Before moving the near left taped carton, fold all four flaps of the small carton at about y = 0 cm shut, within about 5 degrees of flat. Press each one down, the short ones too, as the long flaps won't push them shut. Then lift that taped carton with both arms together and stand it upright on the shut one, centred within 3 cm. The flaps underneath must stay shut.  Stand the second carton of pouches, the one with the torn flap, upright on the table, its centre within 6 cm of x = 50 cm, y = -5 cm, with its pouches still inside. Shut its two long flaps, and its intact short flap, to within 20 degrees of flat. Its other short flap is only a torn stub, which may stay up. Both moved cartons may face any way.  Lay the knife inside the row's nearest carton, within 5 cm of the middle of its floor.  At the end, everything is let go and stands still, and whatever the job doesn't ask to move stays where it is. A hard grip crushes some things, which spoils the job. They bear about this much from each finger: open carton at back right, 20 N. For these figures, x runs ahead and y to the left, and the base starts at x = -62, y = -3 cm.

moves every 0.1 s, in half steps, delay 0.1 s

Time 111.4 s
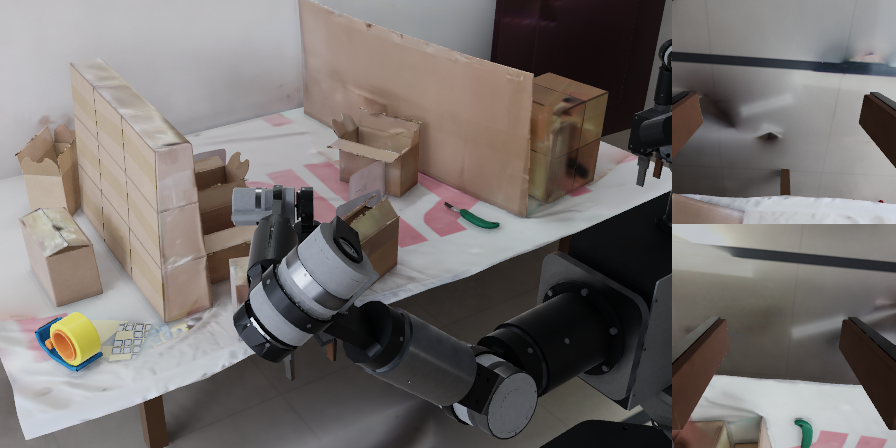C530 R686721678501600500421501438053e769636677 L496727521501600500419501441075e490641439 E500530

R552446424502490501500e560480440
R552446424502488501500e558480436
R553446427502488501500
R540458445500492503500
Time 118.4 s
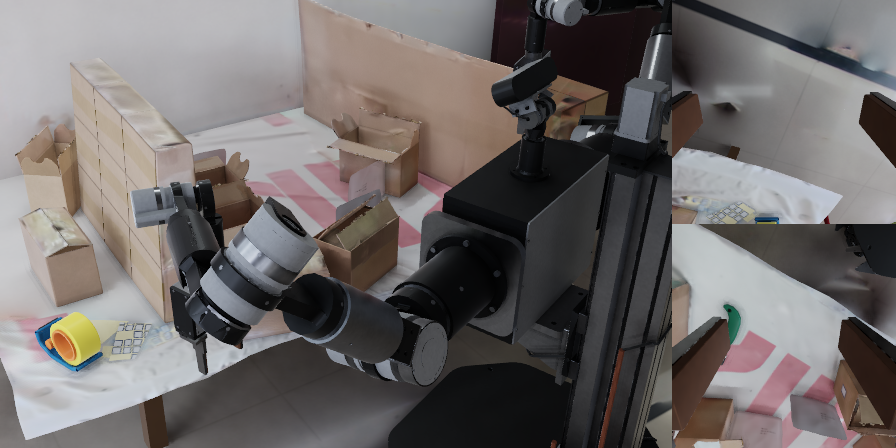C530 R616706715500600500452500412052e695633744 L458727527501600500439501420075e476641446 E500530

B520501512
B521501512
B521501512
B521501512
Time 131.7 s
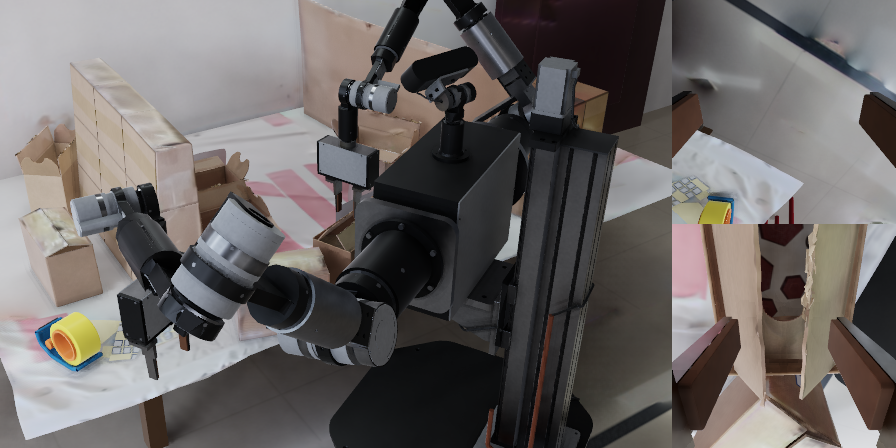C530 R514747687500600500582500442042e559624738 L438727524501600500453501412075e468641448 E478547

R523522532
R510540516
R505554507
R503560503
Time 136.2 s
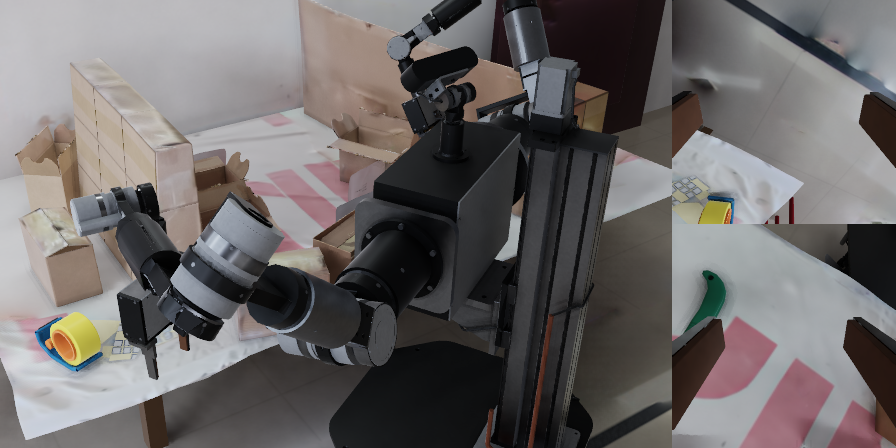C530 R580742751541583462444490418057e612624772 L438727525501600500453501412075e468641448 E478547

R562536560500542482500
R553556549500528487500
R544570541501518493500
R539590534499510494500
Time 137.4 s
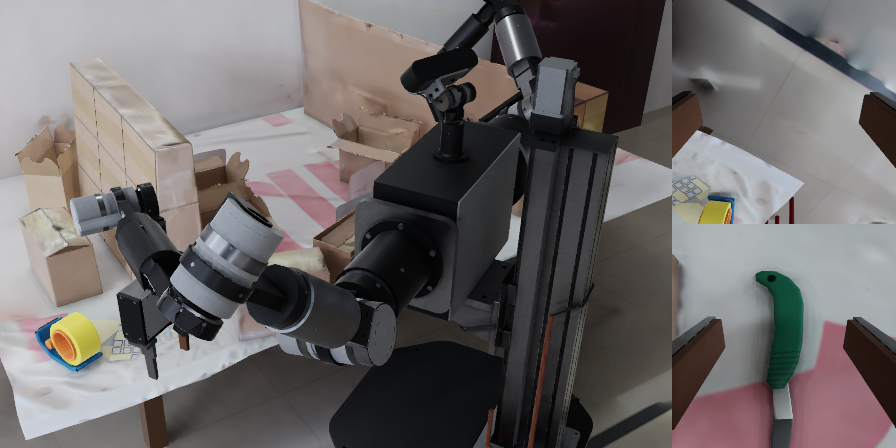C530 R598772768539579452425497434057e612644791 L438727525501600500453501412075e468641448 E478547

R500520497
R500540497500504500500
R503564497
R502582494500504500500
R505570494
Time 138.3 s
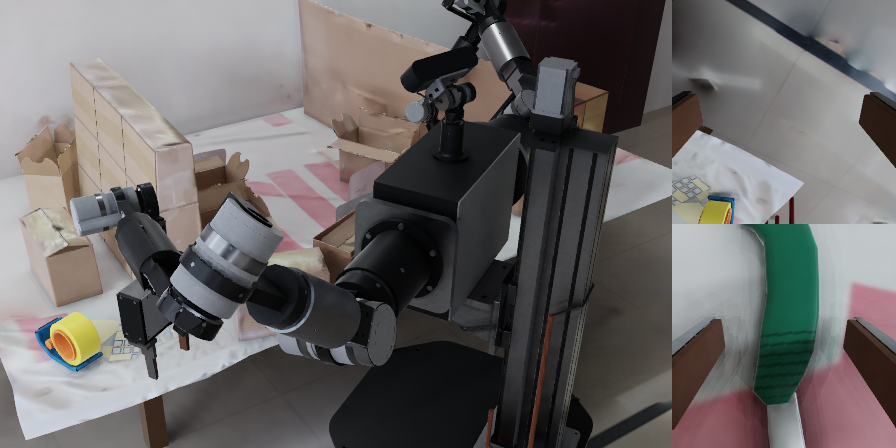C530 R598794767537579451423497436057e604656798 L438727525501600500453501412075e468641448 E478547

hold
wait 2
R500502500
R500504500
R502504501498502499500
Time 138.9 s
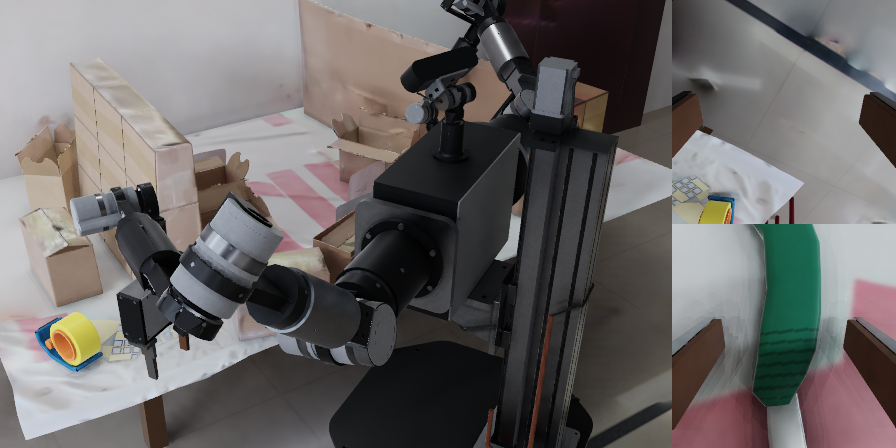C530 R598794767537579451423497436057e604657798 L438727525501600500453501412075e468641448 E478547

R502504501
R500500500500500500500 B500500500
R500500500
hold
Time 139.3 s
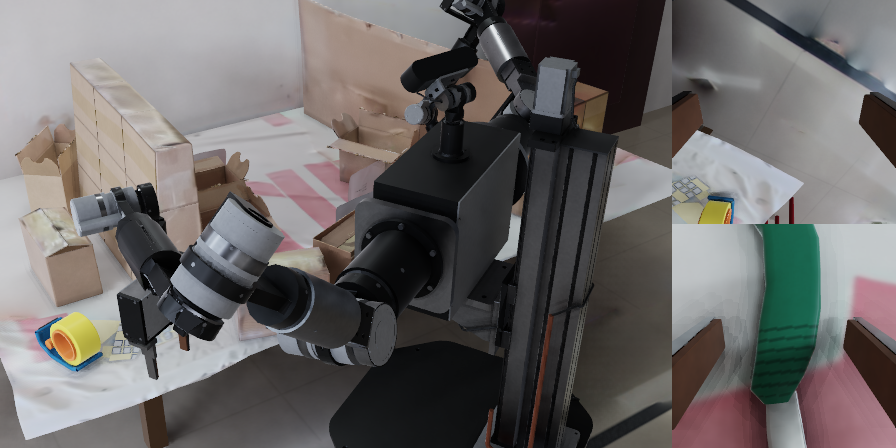C530 R598794767537579451423496436057e603658798 L438727525501600500453501412075e468641448 E478547

hold
hold
R500500500498502499460
R500500500498502499460
R500500500500500500478
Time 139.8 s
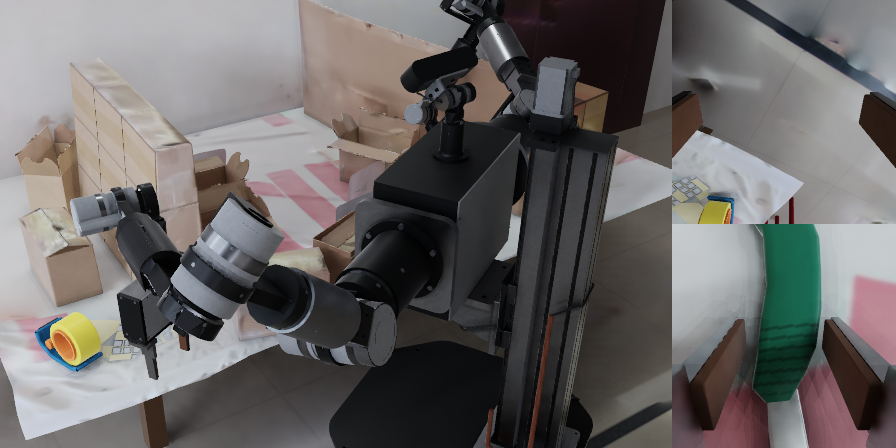C530 R598794767537578450423497437033e603658798 L438727525501600500453501412075e468641447 E478547

R500500500500500500483
R500500500500500500483
R500500500500500500483
R500494500
R500488500
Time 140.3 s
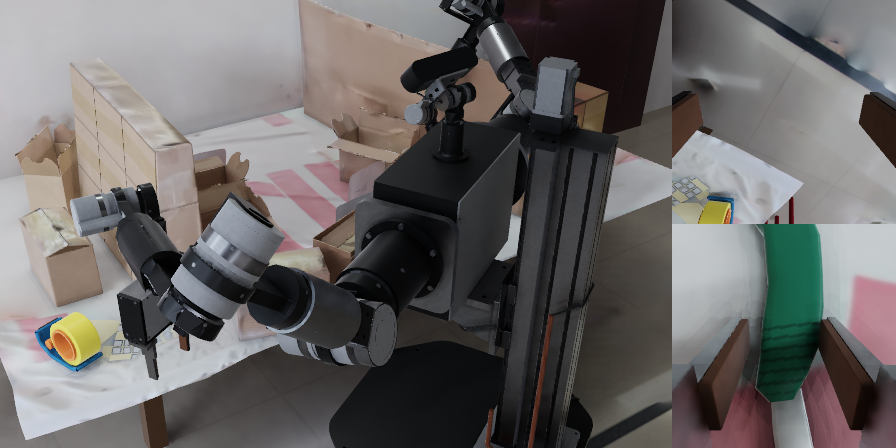C530 R598794767537579451423497436033e604657798 L438727524501600500453501412075e468641447 E478547

R500472500
R499458502
R496440502
R497424500
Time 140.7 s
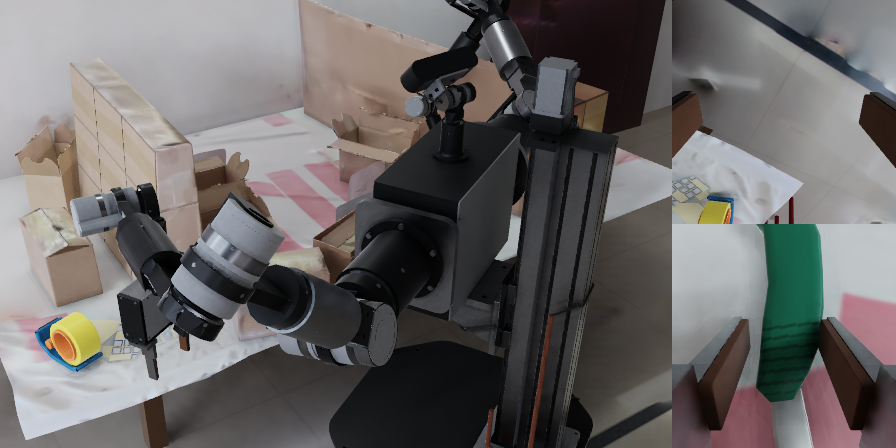C530 R598785767538578451423497436033e608651795 L438727524501600500453501412075e468641447 E478547

R496420502
R496420502
R497454503
R497488503
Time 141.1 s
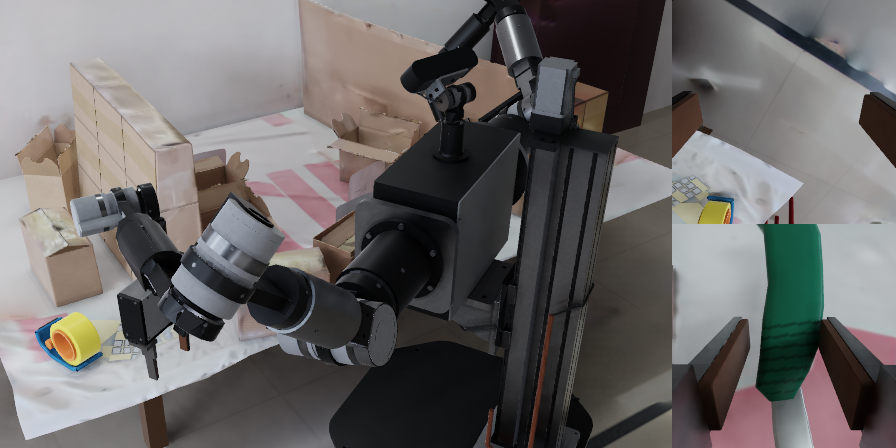C530 R598771767537579451423497436033e615642789 L438727524501600500453501412075e468641447 E478547

hold
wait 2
R491470495
R482440493
R471408492
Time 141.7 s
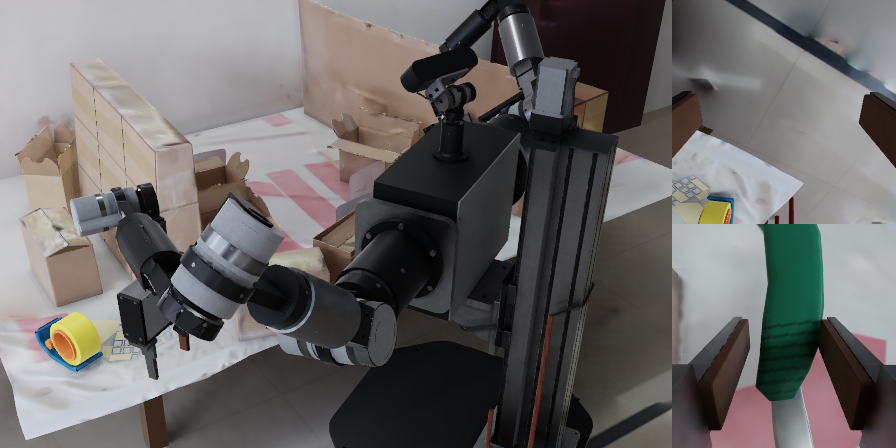C530 R596764766538578450423497436033e617638785 L438727524501600500453501412075e468641447 E478547

R465384489
R462388490
R460400488
R451418484502494504490
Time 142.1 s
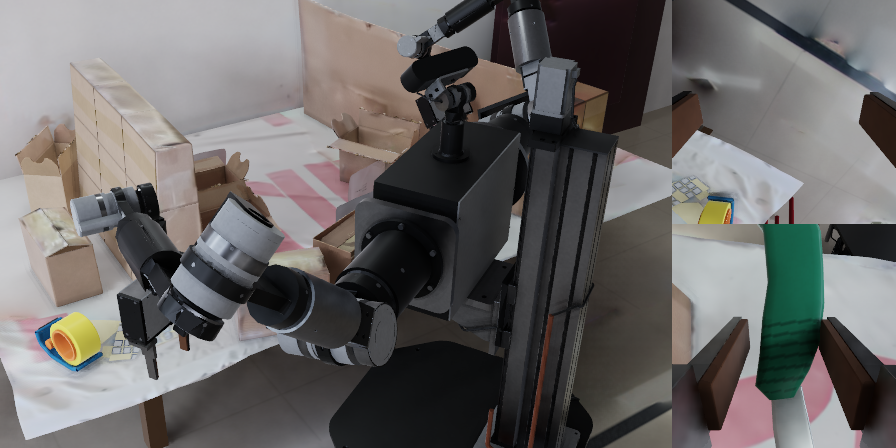C530 R589741764538578450423497437033e619628776 L438727524501600500453501412075e468641448 E478547

R441432480502488507490e489476473
R428452475504482508490e470484480
R419470470504480511490
R405484464504474514490
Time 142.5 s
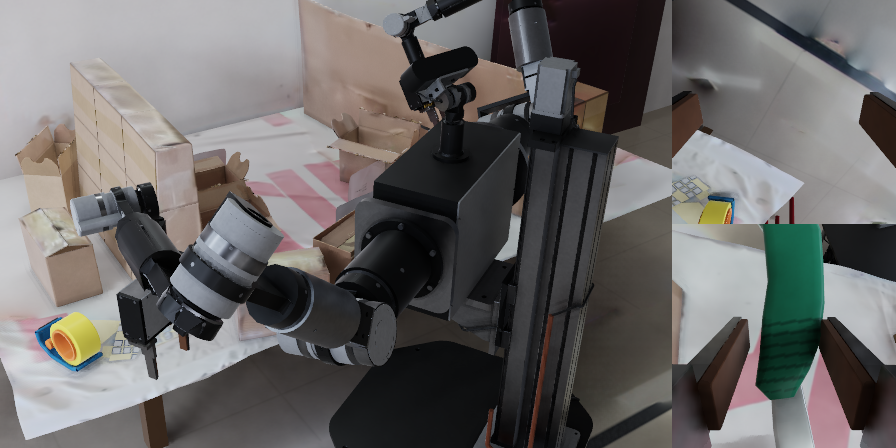C530 R574730758538582457431493428033e613624770 L438727525501600500453501412075e468641448 E478547

R393494460506468515490
R387500455506466515490
R383502454505466517490
R380502454505466517490
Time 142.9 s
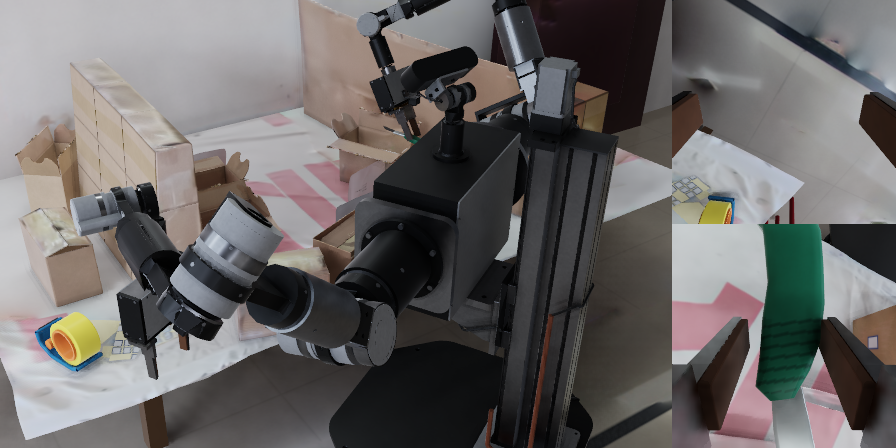C530 R549729749536588469452489413034e595622764 L438727525501600500453501412075e468641448 E478547

R379500453506464515490
R379500453507464516490
R380502451506464518490e417518472
R380502451505464517490e419522473
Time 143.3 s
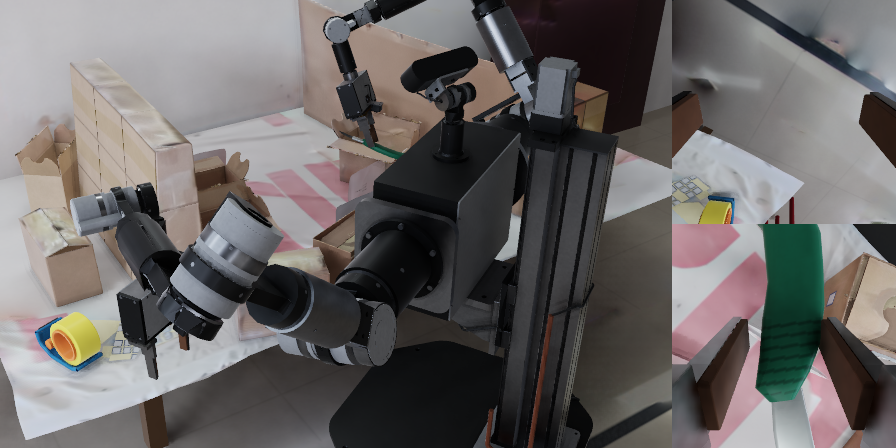C530 R523729739531594483479489403034e576623756 L438727525501600500453501412075e468641448 E478547

R380502451505464517490
R380502451505466517490
R380502451505466517490
R379504453506464518490
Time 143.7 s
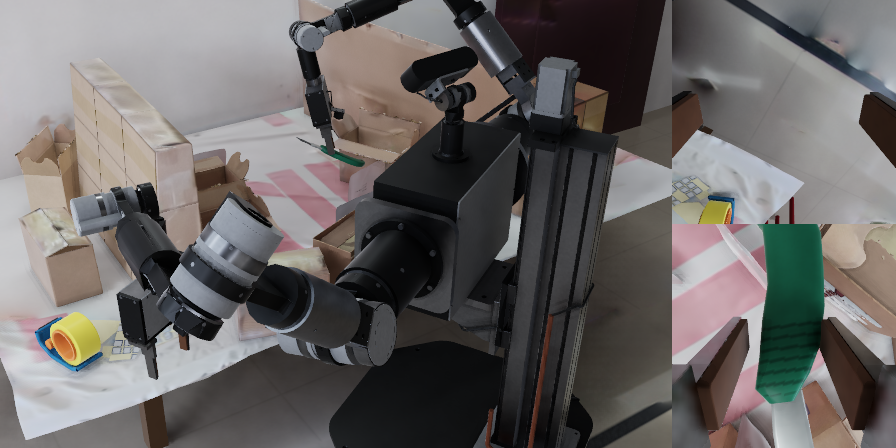C530 R496729729521598494507492401034e559628748 L438727525501600500453501412075e468641448 E478547

R380502451506464518490
R378502450506466515490
R378502450506466515490
R379504449505464517490e432554457
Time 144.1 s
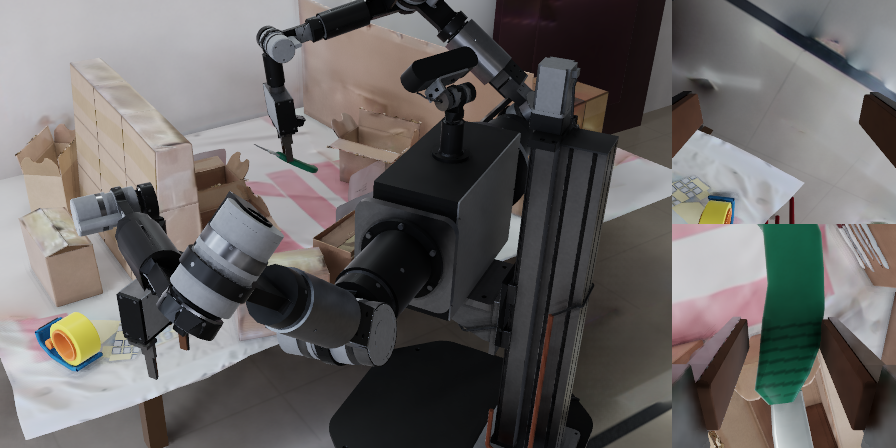C530 R470729719509600503534499406034e544637736 L438727525501600500453501412075e468641448 E478547

R381504450505464517490e434562457
R381508450504472514490
R381512450502480510490
R410514458501490506490
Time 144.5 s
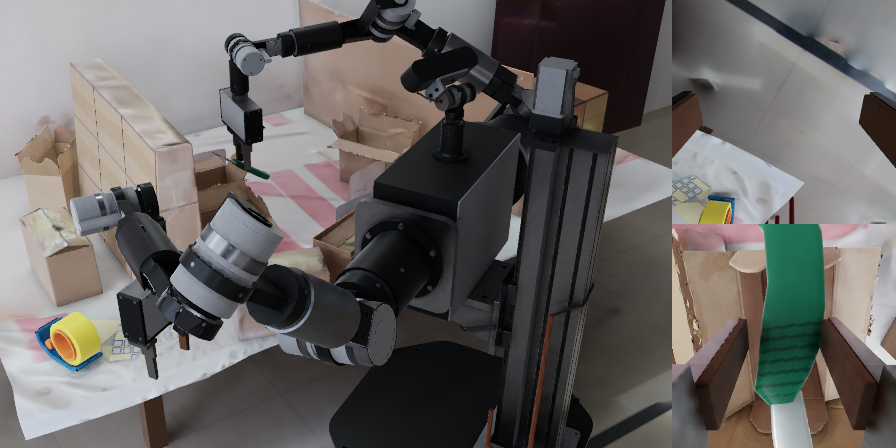C530 R443730710497600507553507416034e530650724 L438727525501600500452501412075e468641448 E478547

R438516468
R471508484e470554458
R494506492e489522491
Re496508499
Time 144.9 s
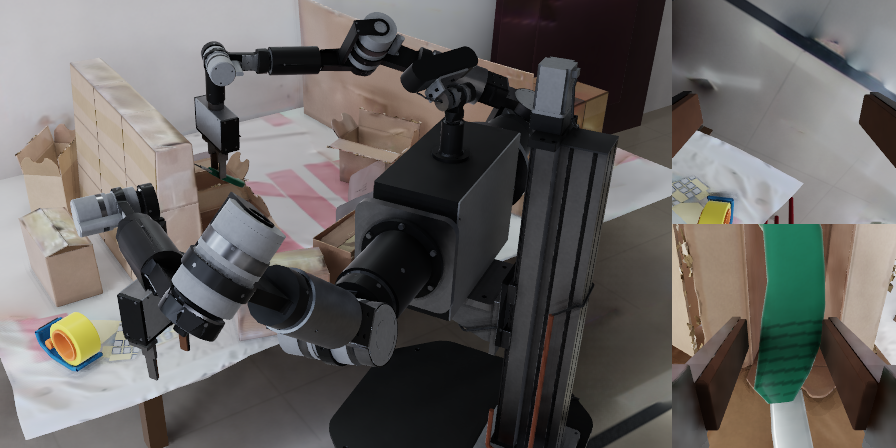C530 R435732705496600507554508416035e522661713 L438727524501600500453501412075e468641447 E478547

hold
hold
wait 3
R504526495
R506550492
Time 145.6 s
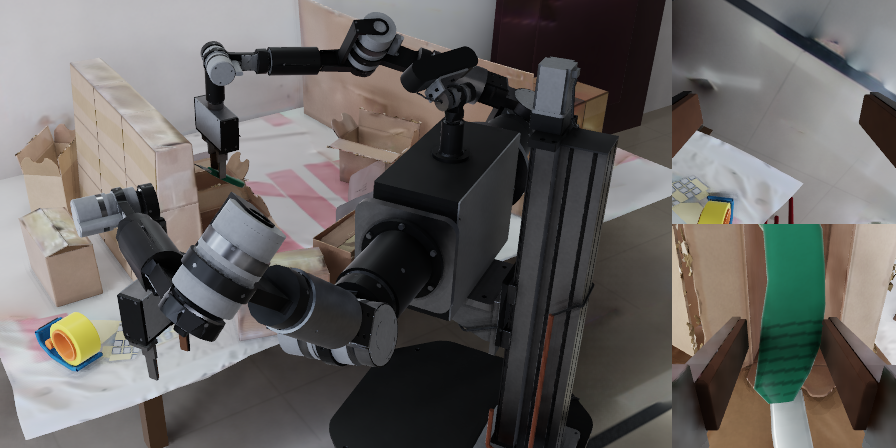C530 R435734704496600506554508416035e521662715 L438727524501600500453501412075e468641447 E478547

R506572499
R503588503
R515588510e492534551
R526580516e499528564
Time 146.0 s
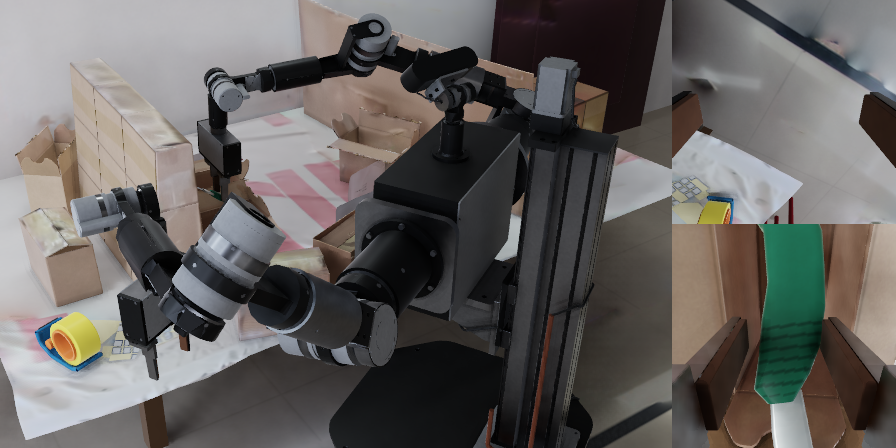C530 R437751705496600507554508416034e521665722 L438727524501600500453501412075e468641447 E478547

R524574515
R523574513
R514578509
R505580504e485554516
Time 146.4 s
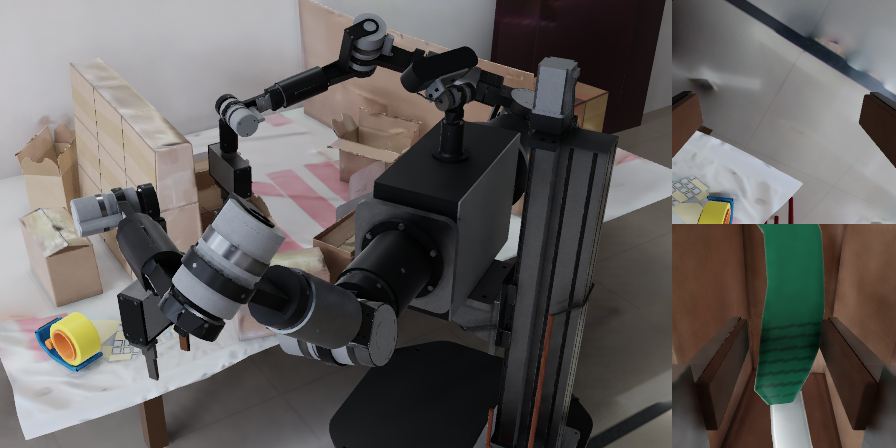C530 R441767707496600506554508416034e521671731 L438727524501600500453501412075e468641447 E478547

R503568500e487556513
R501556498
R500534500
R501518498
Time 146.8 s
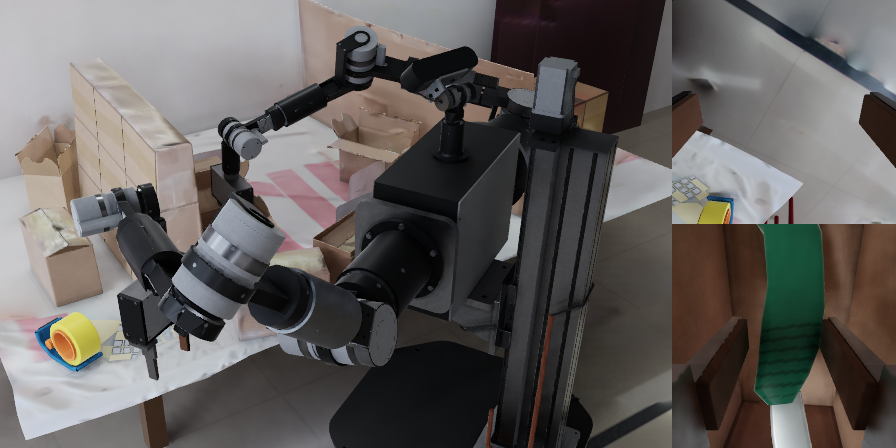C530 R441779708496600506554508416034e519678734 L438727524501600500453501412075e468641447 E478547

R500508500501500498515
R500502500501500498515e497512503
R500500500500500500507e499510507
hold
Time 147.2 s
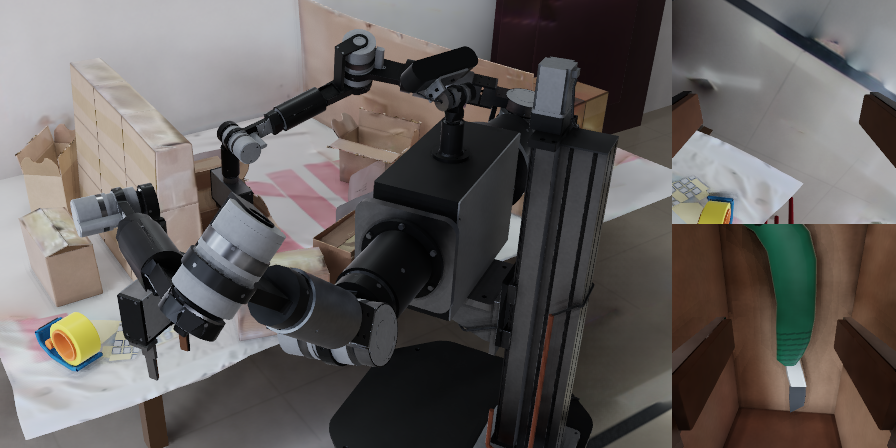C530 R441780707496600507554508416048e518680734 L438727524501600500453501412075e468641447 E478547

hold
hold
hold
hold
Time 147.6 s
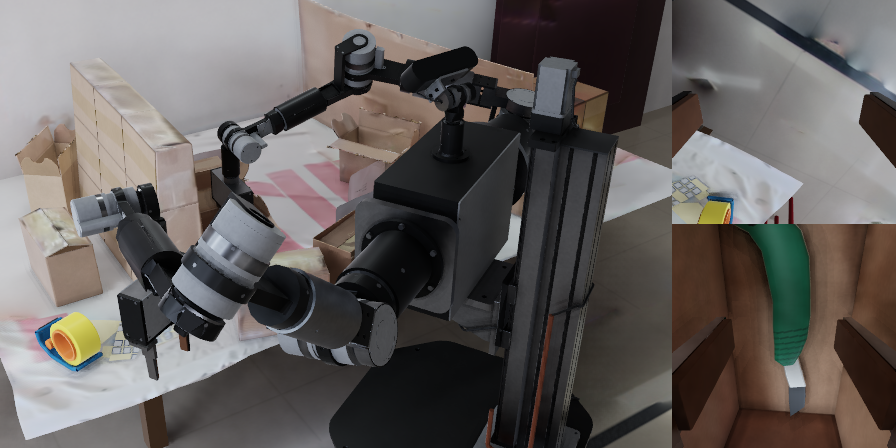C530 R441780708496600507554508416048e519679734 L438727524501600500453501412075e468641447 E478547

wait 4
R500470500
R498440499
R496404499
R497380500
R501382508e519452505
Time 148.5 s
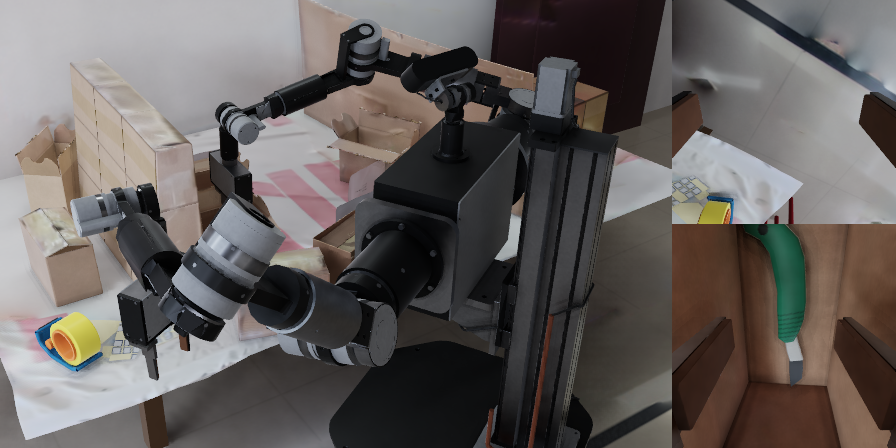C530 R441761707497600507554508416048e521672734 L438727524501600500453501412075e468641447 E478547

R507392516e520458514
R530418545
R550440575500498500500
R562462595498494499460
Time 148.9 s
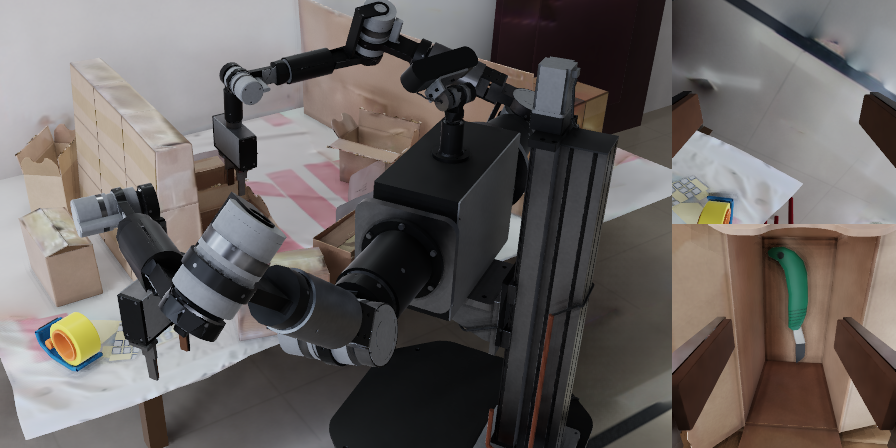C530 R448743717497600507555507417048e529662743 L438727524501600500453501412075e468641447 E478547

R567480601497490500460
R572488605498488499479
R573488606498488499494
R572490605498488499500
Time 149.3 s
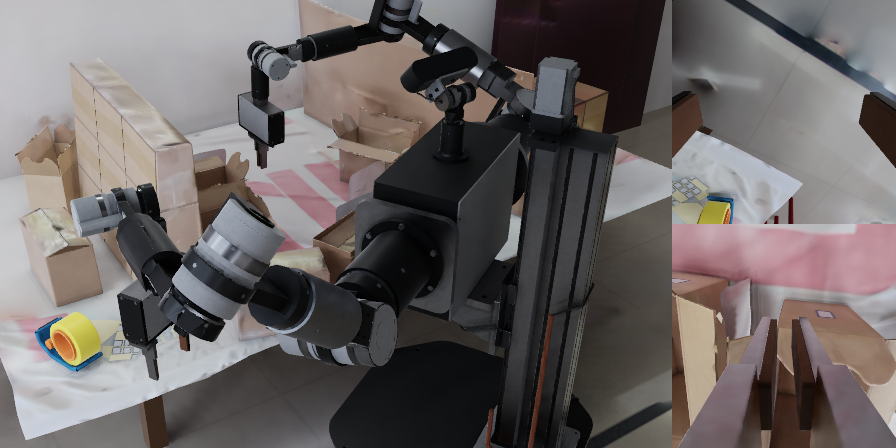C530 R463740738497600505562506422004e544656763 L438727524501600500453501412075e468641447 E478547

R573490606498488499500
R573490606498488499500
R572490605498488499500
R573492604498488499500
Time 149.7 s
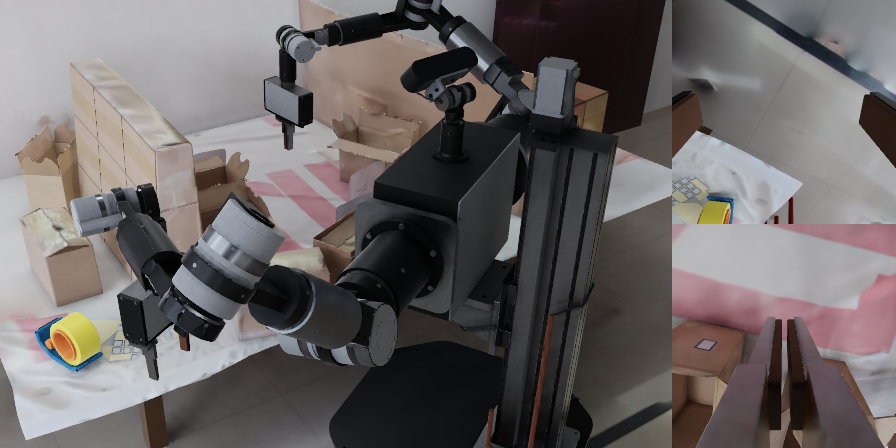C530 R478738761498600504570504428002e561655779 L438727524501600500453501412075e468641447 E478547

R573492604498488499500
R573490604497488500500
R573490604497488500500
R574492605498488499500
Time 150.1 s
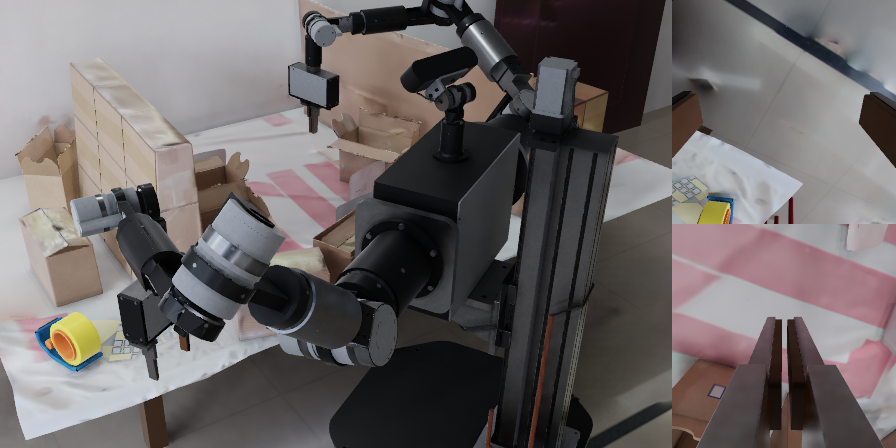C530 R494737783498600502577502436002e579656790 L438727524501600500453501412075e468641447 E478547

R573492604498488499500
R572492605498490499500
R573492604498490499500
R573494604498490499500
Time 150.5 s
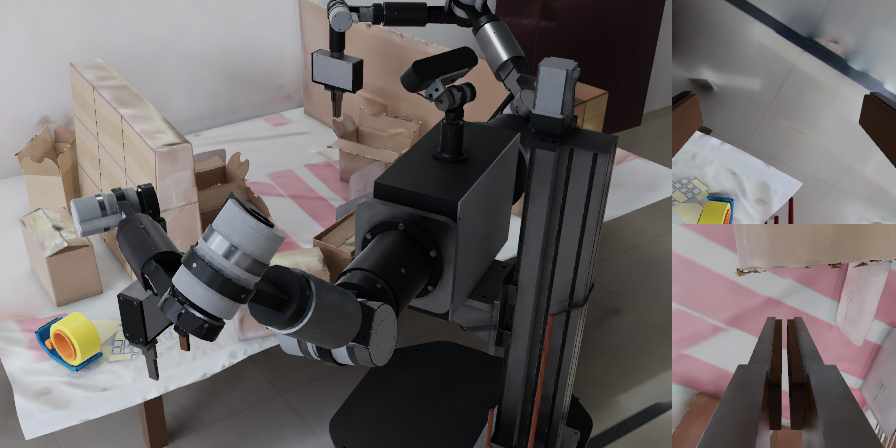C530 R510735805500600501582501443002e593660796 L438727524501600500453501412075e468641447 E478547

R573494604498494499500
R555496578
R537500553
R518500525
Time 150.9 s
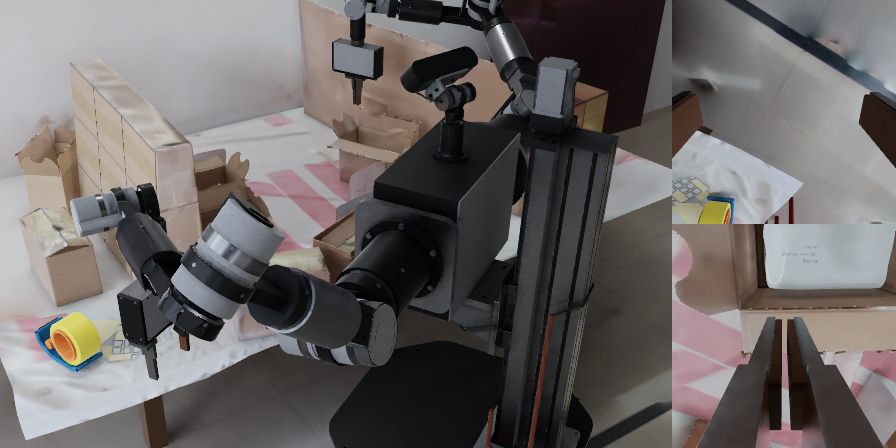C530 R522734823500600500584500445002e602662799 L438727524501600500453501412075e468641447 E478547

R505500507
hold
hold
R476510514
R453520529
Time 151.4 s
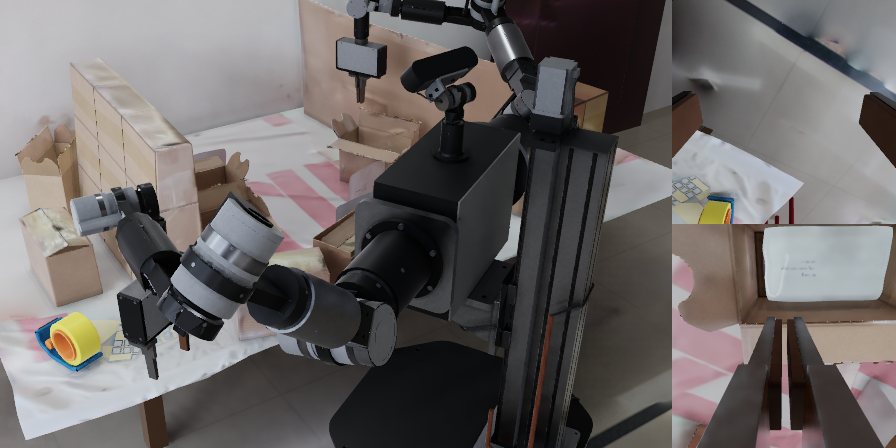C530 R522735825500600500583500445002e599664799 L438727525501600500452501412075e468641448 E478547

R426534543500498500500
R405542554
R414550546500498500500
R429556537
